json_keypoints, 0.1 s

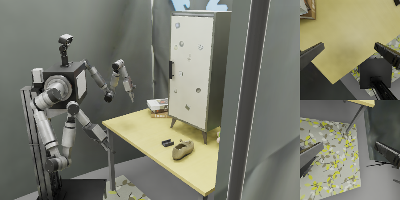R 390 -390 254, 55 3 -83, 52 -79 32, 92. L 479 401 262, 29 0 -96, -2 -100 -1, 92. Base. Camera 591 -1629 991, 1 94 -34, 100 -1 0
{"right": {"points": [323.7, -393.0, 353.6, 361.0, -345.5, 235.8, 419.3, -434.1, 271.8]}, "left": {"points": [444.6, 401.0, 377.3, 477.6, 344.9, 262.0, 480.2, 456.8, 262.6]}, "base": [0.0, 0.0, 0.000]}

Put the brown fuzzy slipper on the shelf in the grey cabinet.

{"right": {"points": [323.6, -393.0, 353.5, 360.9, -345.5, 235.7, 419.1, -434.2, 271.6]}, "left": {"points": [444.5, 400.8, 377.2, 477.6, 344.6, 261.9, 480.0, 456.6, 262.5]}, "base": [8.6, -5.4, -0.007]}
